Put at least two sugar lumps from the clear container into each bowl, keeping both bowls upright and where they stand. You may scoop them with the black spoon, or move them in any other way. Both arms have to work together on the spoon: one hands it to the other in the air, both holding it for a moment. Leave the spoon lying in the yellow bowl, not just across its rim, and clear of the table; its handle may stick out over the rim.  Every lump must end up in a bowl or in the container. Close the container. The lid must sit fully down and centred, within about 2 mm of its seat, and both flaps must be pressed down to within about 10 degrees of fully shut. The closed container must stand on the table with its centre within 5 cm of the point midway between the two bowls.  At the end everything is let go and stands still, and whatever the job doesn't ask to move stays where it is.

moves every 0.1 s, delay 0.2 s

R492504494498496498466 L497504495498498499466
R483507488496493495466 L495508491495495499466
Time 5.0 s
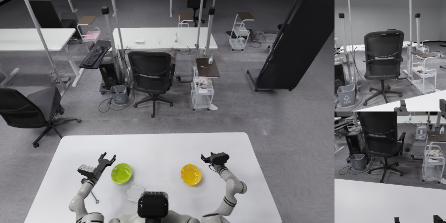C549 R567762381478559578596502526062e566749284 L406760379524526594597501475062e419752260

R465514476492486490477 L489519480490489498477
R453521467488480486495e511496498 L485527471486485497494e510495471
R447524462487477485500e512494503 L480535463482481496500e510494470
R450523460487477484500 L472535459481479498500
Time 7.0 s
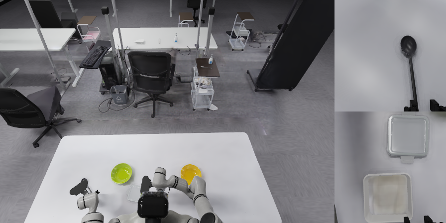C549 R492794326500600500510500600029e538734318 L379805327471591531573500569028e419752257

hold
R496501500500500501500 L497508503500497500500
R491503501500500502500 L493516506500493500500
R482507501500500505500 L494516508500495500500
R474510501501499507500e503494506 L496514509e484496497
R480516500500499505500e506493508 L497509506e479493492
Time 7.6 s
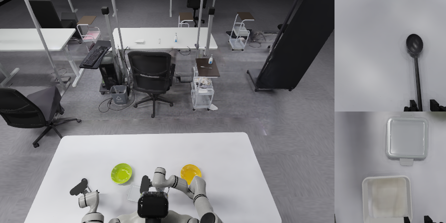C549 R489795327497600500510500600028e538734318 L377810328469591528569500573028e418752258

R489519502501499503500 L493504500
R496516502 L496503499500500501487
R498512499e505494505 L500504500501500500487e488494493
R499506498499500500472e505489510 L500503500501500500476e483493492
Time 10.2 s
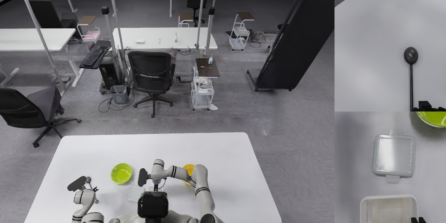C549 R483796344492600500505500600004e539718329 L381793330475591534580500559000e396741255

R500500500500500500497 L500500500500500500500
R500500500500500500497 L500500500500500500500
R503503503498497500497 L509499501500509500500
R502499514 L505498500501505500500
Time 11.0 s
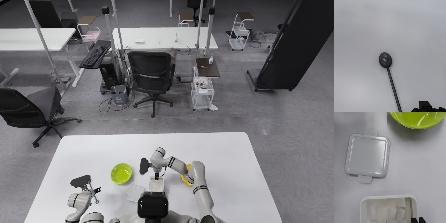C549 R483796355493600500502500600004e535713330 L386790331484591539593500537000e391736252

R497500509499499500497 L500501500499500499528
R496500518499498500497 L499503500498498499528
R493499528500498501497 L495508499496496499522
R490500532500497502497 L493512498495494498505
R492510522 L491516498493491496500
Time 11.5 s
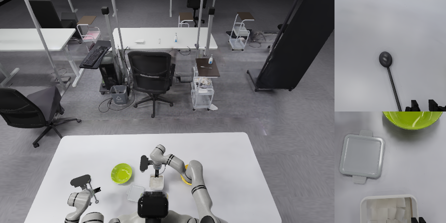C549 R482797362492600499499501600004e530711330 L386792331484592536592500539027e391737254

R493519507 L490519497492489495500
R496518498 L490520498492489495500
R498511498 L490521498492489495500
R497505498500500500519 L492517499493491496500
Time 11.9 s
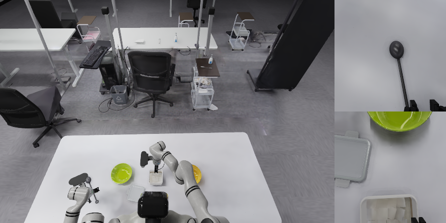C549 R481802368491600499498501600004e519707328 L381799329486596524586500552028e390738260

R499502499500500500519 L493513499494493496500
R499500500500499500514 L495508499496495497500
L497504500498497499500
hold
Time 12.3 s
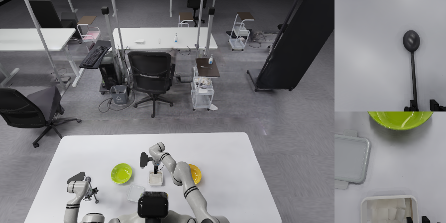C549 R480803368491600499498501600021e517708326 L378805328489598514580500561028e389738266

Re504501501
Re504501502
Re504501502
Re505502502
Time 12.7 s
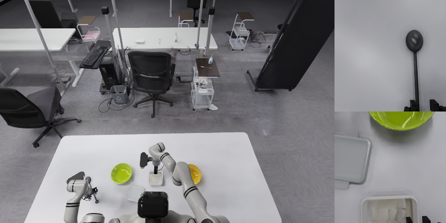C549 R480803368491600499498501600021e517707326 L378805328488598514579501561028e389738267

Re505502502
Re505502502
Re505502502
R500492499500500502509 L499508501
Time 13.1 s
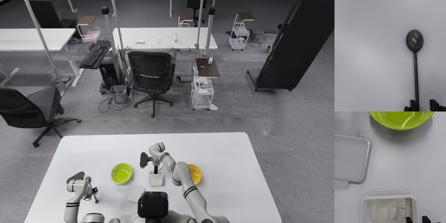C549 R480803368491600499498501600021e518708327 L378806328488598514579501561028e389738267

R500484498500500504509 L499515503
R507467500500501508506 L499517504
R508453501500502511500 L498517504
R510444496500502512500 L499512503500500500492
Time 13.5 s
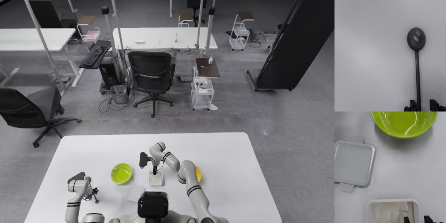C549 R478796366484599499496501600030e529708330 L378810329489598513579501562028e390739267

R511442490500502512500 L500506502500500500492
R515452474500501509500 L500503503501501500487
R520463462500501506500 L499503502501501500491
R522477453 L499504500500500500482
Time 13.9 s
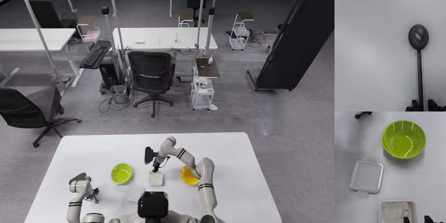C549 R480774360468595499498500600030e549708333 L377814330489598513579500562018e391740267

R522485454 L500504499500500500486
R516492465e516510493 L500502500500500500495
R511495479e508508495 L500501500500500500495
R505498491 L500501500500500500495
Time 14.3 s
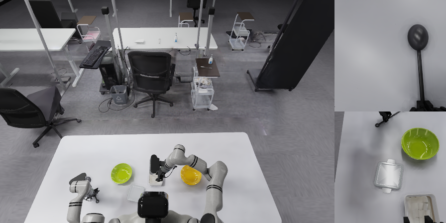C549 R487766342465594498497501600030e561710330 L377814330489598513579500562006e391740267

R503500497
hold
hold
hold
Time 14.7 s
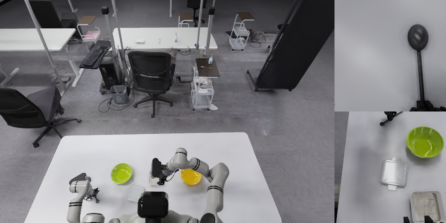C549 R488766339465594498497501600030e562711330 L377814330489598513579500562006e391740267

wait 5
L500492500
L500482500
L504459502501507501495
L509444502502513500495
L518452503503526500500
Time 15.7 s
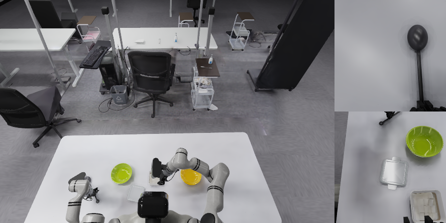C549 R488766339466594499498501600030e562711329 L379807329490599514581500559000e389738268

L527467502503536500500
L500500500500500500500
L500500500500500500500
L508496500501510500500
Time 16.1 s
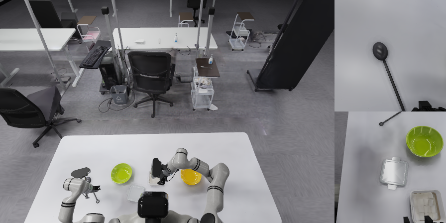C549 R488766339466594499498501600030e562711329 L384794331495598519592498538000e384733268

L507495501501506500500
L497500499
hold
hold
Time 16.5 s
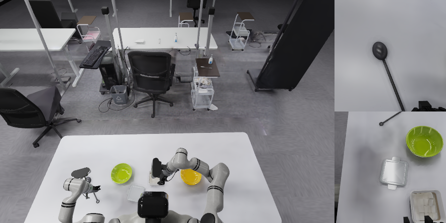C549 R488766339466594499498501600030e562711329 L387793331496598519595497531000e384733268

hold
L493509499497493499520
L488518497494486498520
L482534495490478497516
L478546494488473496500
L487539496492483498500
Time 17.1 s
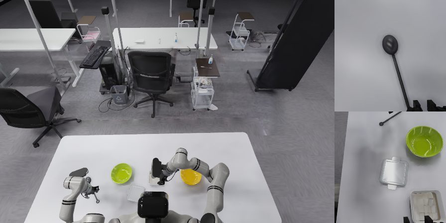C549 R488766339466594499498501600030e562711329 L381801329496599510587499549019e385734271

L498527501498495499500
L502516502
L501508501
L501505500
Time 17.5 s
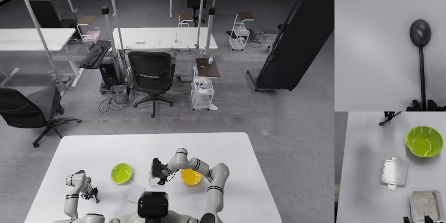C549 R488766339466594499498501600030e562711329 L378813328497600503579501561019e387736275

L500505500
L500504500
L500503499
L500503499
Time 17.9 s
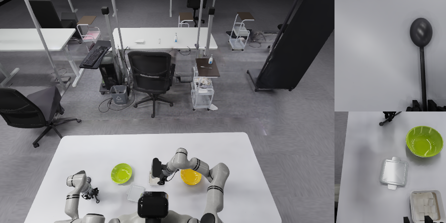C549 R488766339466594499498501600030e562711329 L378814328497600503579501561019e388737275

L500503500
L500503500
L500503499
L500503499
L500503499
L500503499
L500503499
L500503499
L500503499
L500503499
L500503499500499500494
L500503499500499500494
L500504499500499500493
L499504498
L499504498499499500488
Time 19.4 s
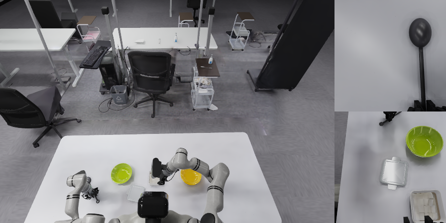C549 R488766339466594499498501600030e562711329 L378815328497600503579500561012e388737275

L499504497499499500490
L500502497499500500494
L500502497499500500495
L500502497499500500494
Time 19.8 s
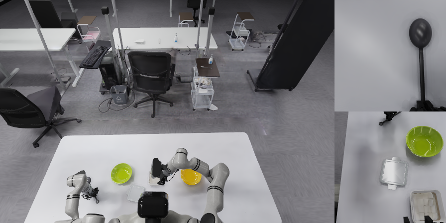C549 R488766339466594499498501600030e562711329 L378815328497600503579500562006e388737275

L500502497
L500502497
L500502497
L500502497
L500502497
L500502497
L500502497
L500502497
L500502497
L500502497
L500502497
L500502497
L499499498
L498497498
L499493499
L500490501
L500486501
L500483500
L500489501
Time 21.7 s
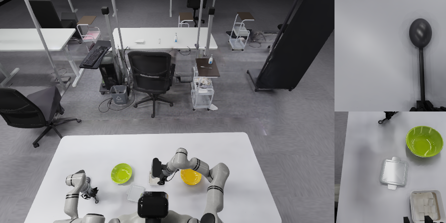C549 R488766339466594499498501600030e562711329 L377811328497600502579501562006e387736275

L500496501
hold
hold
L500490500
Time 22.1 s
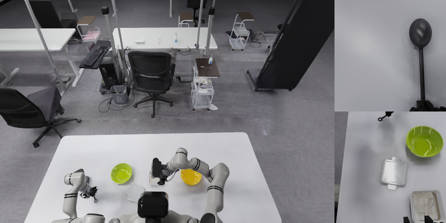C549 R488766339466594499498501600030e562711329 L377808328497600502579501561006e386735276

L500480500
L509468503502508500495
L519461504503517499495
L532473505505528498495
L540488505506535497495
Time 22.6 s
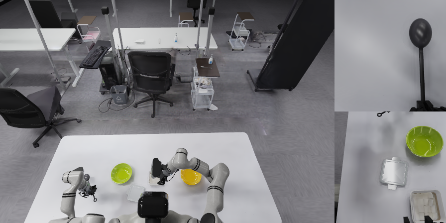C549 R488766339466594499498501600030e562711329 L382797329499600505585498552006e384733276

L547499504506538496495
L547501507507538496495e499499495
L548501507507538496495e499499499
L546499507507539496495
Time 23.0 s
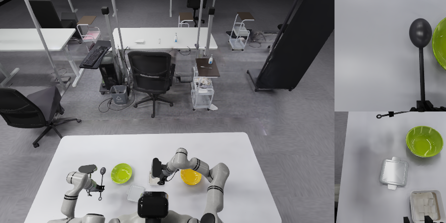C549 R488766339466594499498501600030e562711329 L400794332508599512600492499006e383732275

L547500507507539496495
L548500508508538496495
L549499508508538496495
L549499508507539496495
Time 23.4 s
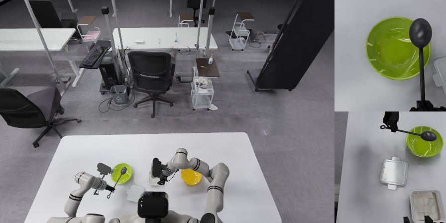C549 R488766339466594499498501600030e562711329 L418794334520597514583491444006e384732278

L550499509507539495495
L550499509507538495495
L553495507506534495495
L556491506505530495495
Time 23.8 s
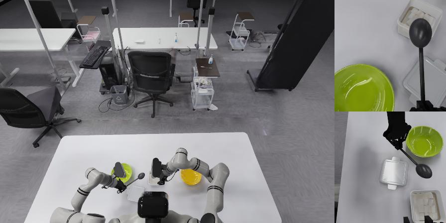C549 R488766339466594499498501600030e562711329 L437795337532594508538495408006e387732288

L555488505504522495495
L553486503503515495495
L541488501501509496495
L530490500500504497495
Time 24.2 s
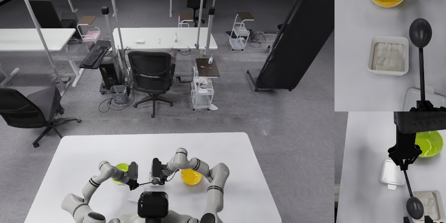C549 R488766339466594499498501600030e562711329 L458790340539592502506500400006e393732299

L514495499
L505499499
hold
hold
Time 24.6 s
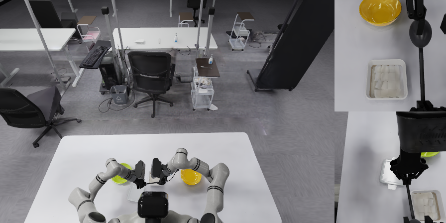C549 R488766339466594499498501600030e562712329 L466788340542591501502500400006e397732304

R496506500
R493513500
R490520499499500499500
R488523499
R486524499500499499500
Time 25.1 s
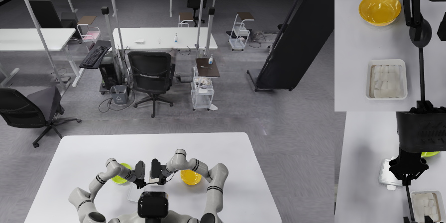C549 R487770340467594499499501600030e560714329 L466788340542591501502500400006e397732304

R486524498500499499500
R488521498
R490517498500500499500
R494510499500500499470
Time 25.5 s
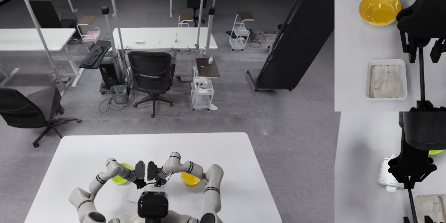C549 R482779340468595499498500600030e557717328 L466788340542591501502500400006e397732304

R496503499499500500470
R498500500500500500482
R499500499500500500495
R498500499500500500495
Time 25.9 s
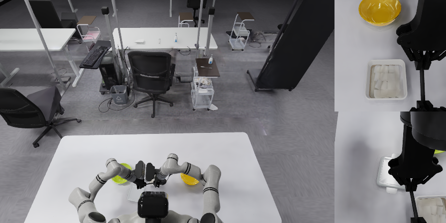C549 R481782340469595499498501600006e555719328 L466788340542591501502500400006e397732304

R498500499500499500495
hold
hold
hold
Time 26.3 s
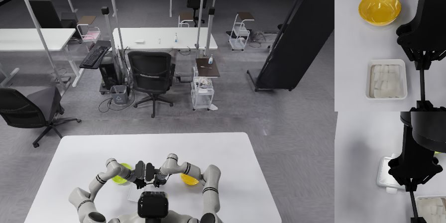C549 R481782340469595499498501600006e555719328 L466788340542591501502500400006e397732304

L500499500500500500531
L501499500500500500531
L499497500500500500524
L498494500500501500506
R511501501 L494487500
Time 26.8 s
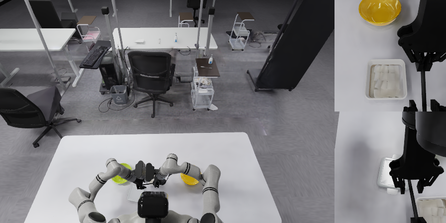C549 R480782339469595499498501600006e555719328 L466788339542591500502499400035e397732305

R520502501 L491482501
R542505506501507502495 L491483503
R557506510503512505495 L493486504
R566510522507523508495 L498495508501500502500
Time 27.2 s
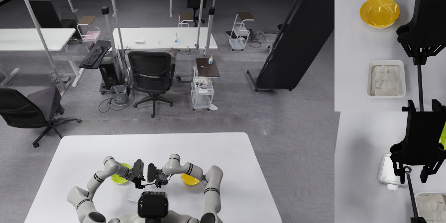C549 R487782339467594500499500600006e564721322 L463782340542591500502499400035e396730306

R564512530510533512495 L501503512
R561514533511538515495e545534407 L508512516500500503500
R557514533511540516495e521535400 L512517519500500503500
R554514531511541517495 L516520522501501503500
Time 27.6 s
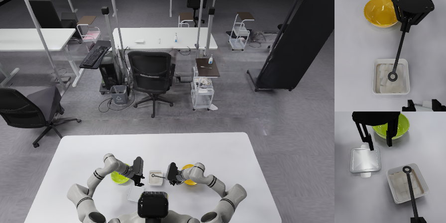C549 R511785351457586527538490592006e583730299 L463783344539592500503499400035e398728310

R552514531512541518495 L517522524501501503500
R550513530512540517495 L516518520500501503500
R549513529511538517495 L513515516
R535508521508528513495 L509510511
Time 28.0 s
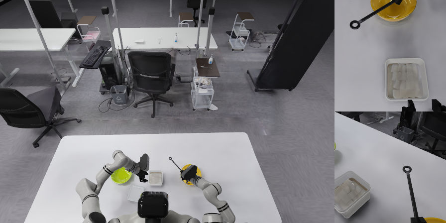C549 R531790366464567564583492555006e581742266 L469791353535594500502499400035e405728315

R524506513505519508495 L506506507501500501500
R510501507503509504495 L504502503
R504502501501503501495 L502500501
hold
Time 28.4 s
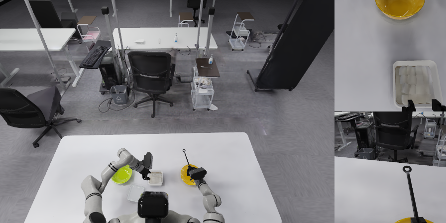C549 R541793372476557578596501528006e569747254 L471794356534594501502500400035e409728317

R501501499
R502501499
R502501499
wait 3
R502511499 L501500499500497500500
R503521497 L501500499500495500500
R503527495 L502501496500490500500
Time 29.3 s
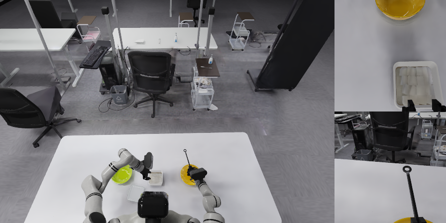C549 R542794373477557579596500528006e568747254 L471794357533594502504500400035e409728317

R503526497 L503501495499484500500
R502520498 L505502493499479500500
R500511500 L505502492500475500500
R499503502500500500517 L506502491500474500500
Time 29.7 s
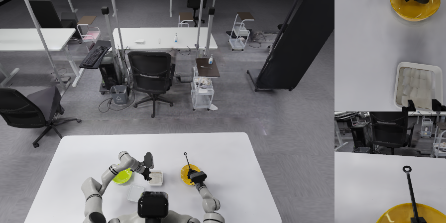C549 R543805370477558578596501528006e569746253 L473794356532594509527500404035e410732314

R499501501500500500517e507498503 L505501491500474500500
R499499501500500501513e507497502 L506501491500474500500
L506501491500474500500
R502493495 L507501491500473500500
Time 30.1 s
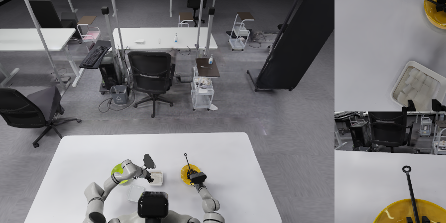C549 R543806371477557579596501528021e570746253 L475794353526594521563500422035e414738309

R503488489 L507501491500473500500
R501482484497495497514 L508501490500474500500e521503501
R498479481492491495514 L508500491500474500500e521499505
R488478485485481491510 L506498494501475501500
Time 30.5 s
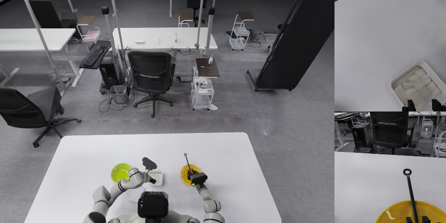C549 R543801367475559577595500530026e575743255 L477795350515594530589500454035e423742307

R479482489480472487500 L506500492500474501500
R475479493479468484500 L508500491499478500500
R476478494479468484500 L507500492500482500500e518495506
R483482497485477488500 L504500495500488500500e507491511
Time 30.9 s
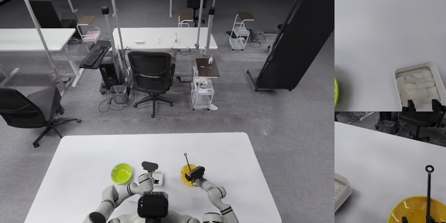C549 R536794361465580548580499560036e588735273 L479794347503594534599501489035e432742308

R489486500491485492500 L501500498500494501500
R495495499495493496500 L498500500500497501500
R498497501
hold
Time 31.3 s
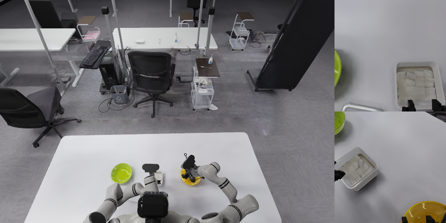C549 R530789360466590526563501578036e592725297 L480794346499594534600500502035e436741310

hold
hold
hold
hold
hold
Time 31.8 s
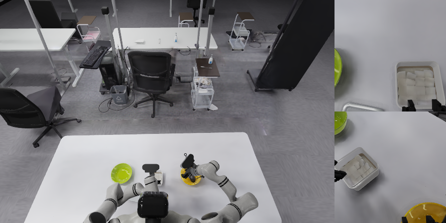C549 R530789360467591526563501578036e592724299 L480794346499594534600501502035e436741309

L501505510506500500500
L502511520513500500500
L500523524513499499500
L499532522509499499500e482499503
L498527515505499500500e487493509
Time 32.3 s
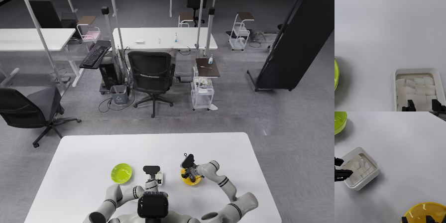C549 R530789360467591526563501578036e592724299 L481799352499589546600501501035e434742309

L498517511
L500509506493500500500
L499505503486500499500e500482521
L499503503483500499500e501475527
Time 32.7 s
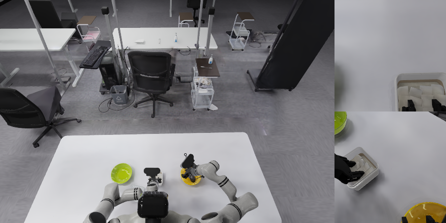C549 R530789360467591526563501578036e592724299 L481808356498589546600501502035e431739312

L499503503481500500500
L499502502488499500491
L499502500495499500491
L500502499498500500494e500493506
